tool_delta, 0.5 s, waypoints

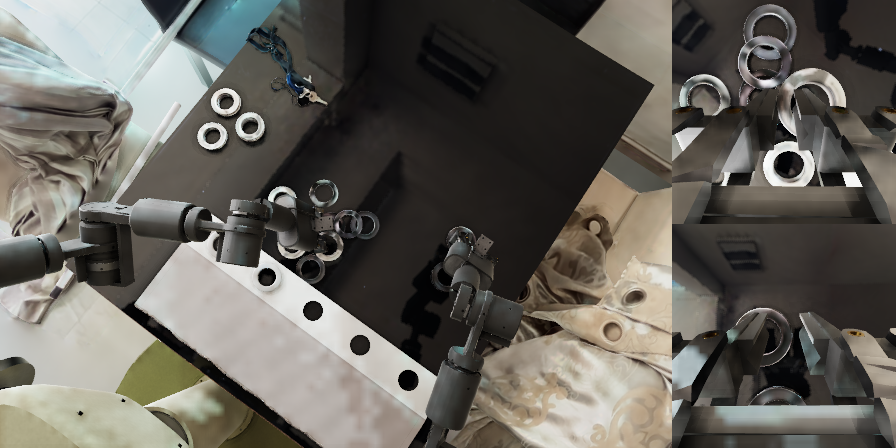R 304 1161 181, 30 86 41, 81 0 -59, 28. L -22 1143 202, 35 94 4, 12 0 -99, 14. Camera 1202, 0 98 19, 100 0 0

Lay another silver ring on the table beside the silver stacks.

R511500481500500501503 L515500461500500499498
